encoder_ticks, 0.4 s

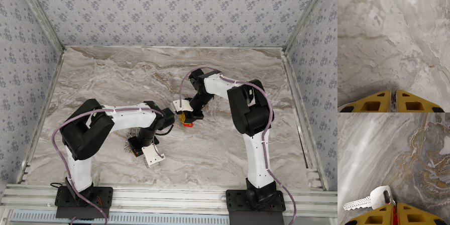R joints 25 126 87 -53 -35 -86, 315 -51 20, -27 50 -82, 93 36 -8, 3. L joints -50 111 67 -66 -2 96, 167 120 22, -20 29 -94, -54 76 35, 2. Camera -163 -17 925, 50 3 -87, 3 -100 -1
2331,3485,3033,1450,1652,1074,3,1474,3311,2814,1293,2030,3135,2

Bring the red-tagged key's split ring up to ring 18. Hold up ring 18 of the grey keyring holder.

2323,3470,3013,1501,1645,1063,0,1474,3311,2814,1293,2030,3135,0
